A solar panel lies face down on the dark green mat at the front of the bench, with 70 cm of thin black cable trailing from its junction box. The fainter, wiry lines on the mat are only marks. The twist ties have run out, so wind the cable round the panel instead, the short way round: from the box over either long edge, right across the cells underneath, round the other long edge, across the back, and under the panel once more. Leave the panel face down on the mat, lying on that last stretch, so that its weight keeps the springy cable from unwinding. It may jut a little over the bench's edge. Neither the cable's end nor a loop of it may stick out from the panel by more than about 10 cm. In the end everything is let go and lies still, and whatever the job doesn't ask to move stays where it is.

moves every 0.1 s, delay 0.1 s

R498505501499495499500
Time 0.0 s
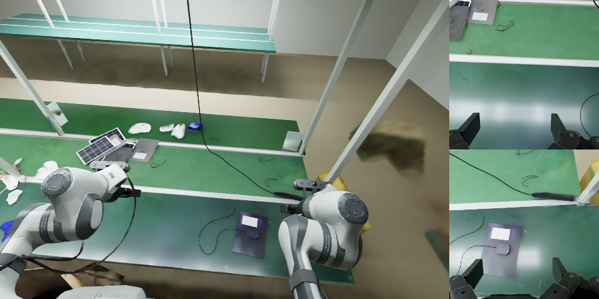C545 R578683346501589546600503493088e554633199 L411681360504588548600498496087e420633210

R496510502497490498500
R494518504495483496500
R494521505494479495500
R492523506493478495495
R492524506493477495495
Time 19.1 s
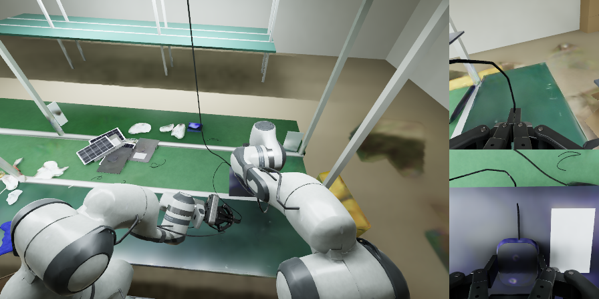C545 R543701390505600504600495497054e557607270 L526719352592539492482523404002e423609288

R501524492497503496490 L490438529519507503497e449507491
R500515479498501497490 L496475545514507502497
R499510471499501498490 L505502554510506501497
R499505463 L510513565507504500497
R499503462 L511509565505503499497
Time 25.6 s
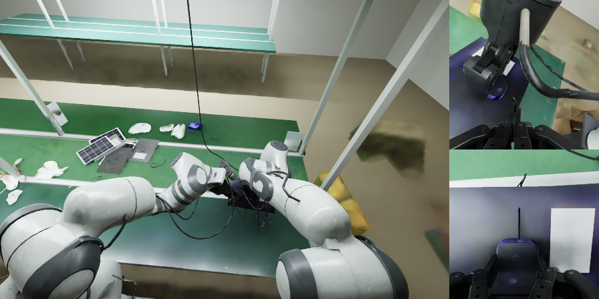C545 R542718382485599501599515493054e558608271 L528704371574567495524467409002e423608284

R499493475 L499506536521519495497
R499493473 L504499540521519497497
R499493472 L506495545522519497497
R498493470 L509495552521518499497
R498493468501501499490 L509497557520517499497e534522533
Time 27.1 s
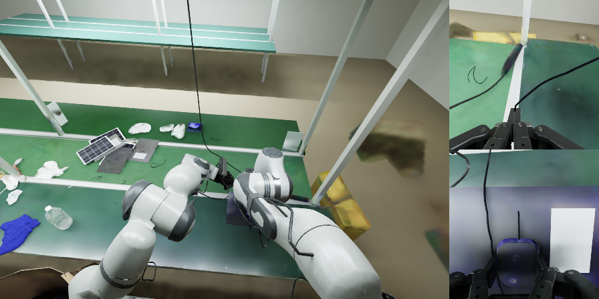C545 R541709359496600494600503493054e559608250 L531746415586551493499487401002e459641322

R504504538497501496490 L500543463477487496498
R505508540497500498490 L498537458476487498498
R505519539 L493524450476486502498
R504526539499500501490 L488515448476484505498
R503540534499500501490 L483507452478484504498
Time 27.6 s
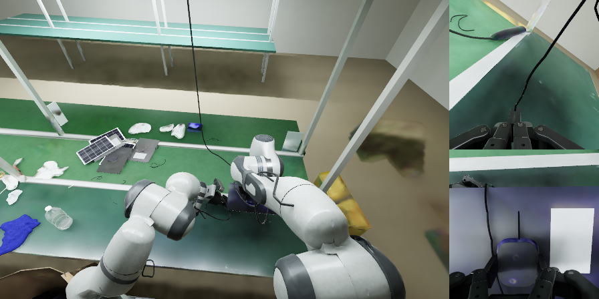C545 R542715378500599489600499493054e556608274 L529766393589545494522446419002e459642324

R503548530498500501490 L484505457479484502498
R502556524 L484507470481484501498
R502557520 L487507476482485501498e489489495
R502558512 L494510480483485505498e494491494
R501559508 L496514480482487509498
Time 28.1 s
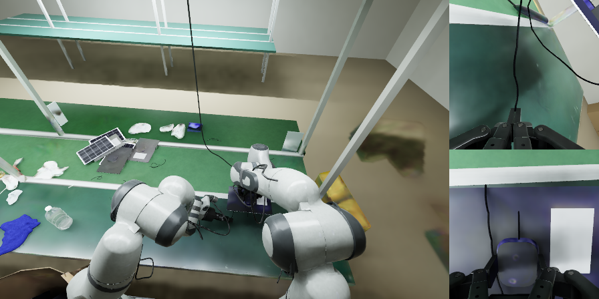C545 R543743390499599486600501493054e555616296 L522769375587549502544423454002e456632316

R501551497 L502515474483489514498
R500542487 L504514469483492516498
R499530475 L505510464485493516498
R498525472 L505506463487493514498
R499520472503501500490 L504504465490494511498
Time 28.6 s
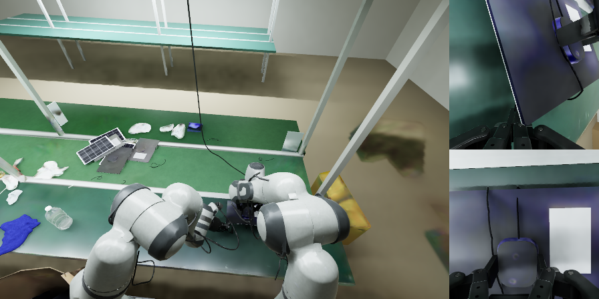C545 R542766382499599486600500493053e555621305 L523776361572569499568428487002e458628309

R499517473504501500490 L506503466491495509498
R499514479505501499490 L505503472492495507498
R499514480503500499490 L504503475493495507498
R499511486 L503501483495495506498
R501509488502500500490 L502501485495495505498
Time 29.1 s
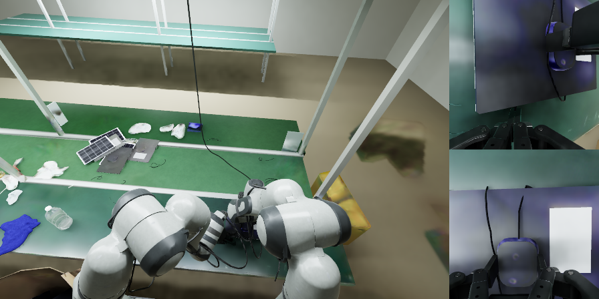C545 R541775370499600491600500493053e554619302 L526777347562579496579439504002e460626302

R500506493 L500501489497496503498
R500504496 L500501492498498502498
R501502498 L500500494
L500500496
L500500496
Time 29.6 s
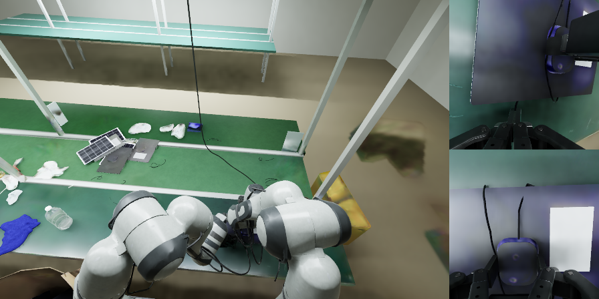C545 R541777366499600492600501493053e554619302 L526778344558581496581443511002e461625300

L500500496
L500499497
L501499497
L501499497
L501499497
L501499497
L500499497
L500499498
L500500498
L501500498
L501500498
L501500498
L501500498
L501500498
L500500498
L500500498
R501501501500501500514 L501499498
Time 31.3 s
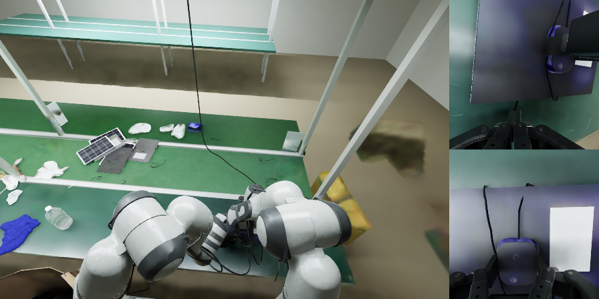C545 R541777366499600492600501493053e554619302 L526778344558581496581443511002e460625300

R501501501500501500510 L501499498
R501501501500501500510 L501499498
hold
L499501504
L500501503
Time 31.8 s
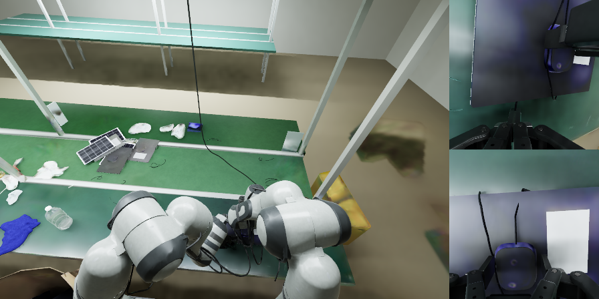C545 R542777366499600492600501492063e554619302 L526778343558581495581443511002e460625300

L501501502
hold
hold
hold
hold
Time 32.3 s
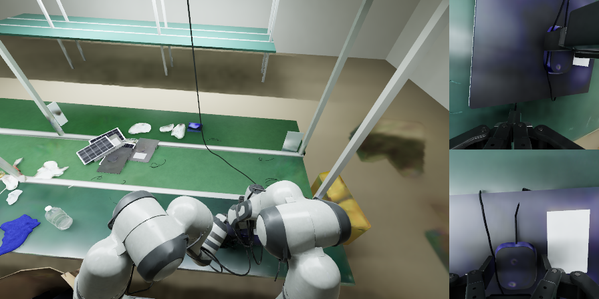C545 R541777366499600492600501492063e554619302 L526778343558581495581443511002e460625300

L500500501500500500516
L500500501500500500516
L500500500500500500515
L499500499500500500506
hold
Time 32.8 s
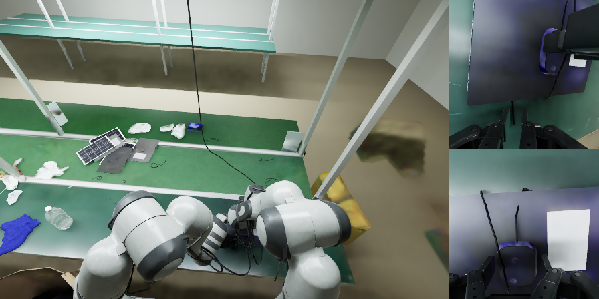C545 R541777366499600492600501492063e554619302 L526778344558581496581442511018e460625300

hold
hold
hold
hold
hold
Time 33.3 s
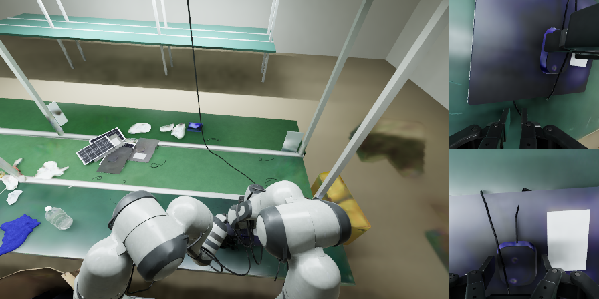C545 R541777366499600492600501492063e554619302 L526778343558581496581442511018e460624300

hold
R500497500 L498497500
R500494500 L497495500
R500481500 L489484501
R500470499 L481476502
R500454499 L472463502
R500448498 L468457501
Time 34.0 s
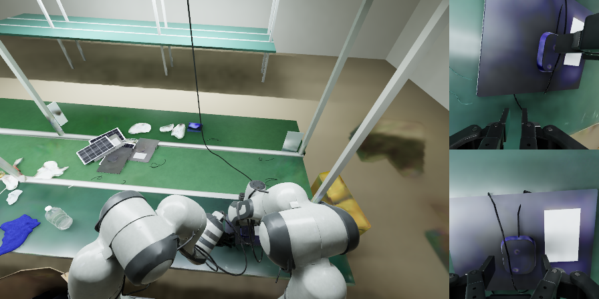C545 R541768367499600492600501492063e554615295 L521770344558581496581442511018e453620296

R500448498 L469457501
R500452498 L470461501
R499467499 L480475500
R499478500 L488485500
R499493500 L496496500
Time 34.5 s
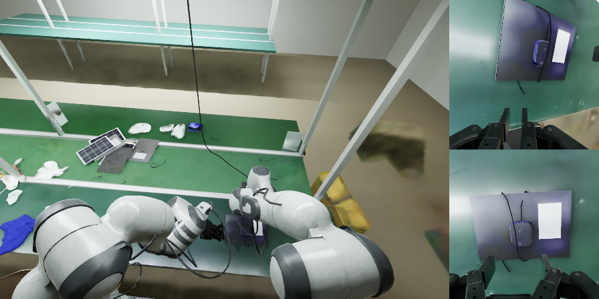C545 R541745366499600492600500492063e556609277 L508752345559581496581442511018e434610285

hold
hold
hold
hold
hold
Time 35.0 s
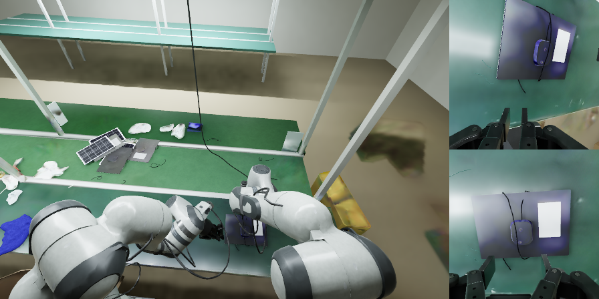C545 R541743366499600492600501492063e556608276 L507751345558581496581442511018e433609285

hold
hold
hold
hold
hold
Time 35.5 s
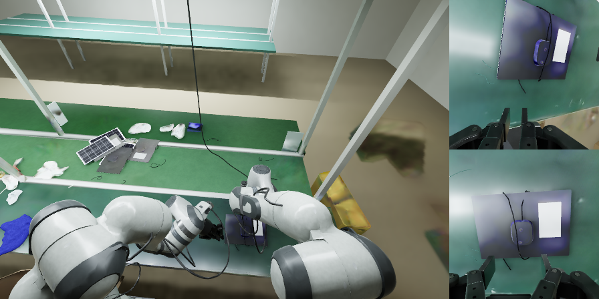C545 R541743366499600492600501492063e556608276 L507751345558581496581442511018e433609285

hold
hold
hold
hold
hold
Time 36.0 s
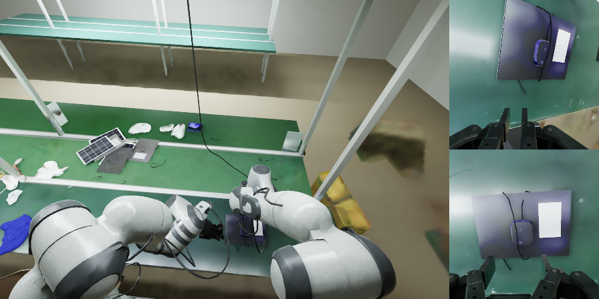C545 R541743367499600492600501492063e556608276 L507751345558581496581442511018e433609285

done
